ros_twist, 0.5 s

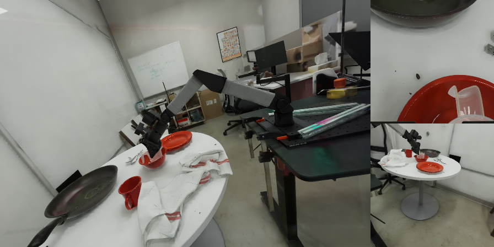R 639 4 77, 76 15 -63, 26 -96 8, 6. Camera 280 567 391, 22 -93 -30, -94 -12 -30

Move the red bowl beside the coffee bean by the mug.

twist: {linear: {x: 0.001, y: 0.001, z: 0.019}, angular: {x: -0.02, y: -0.02, z: 0.01}}
gripper: {position: 0.026}
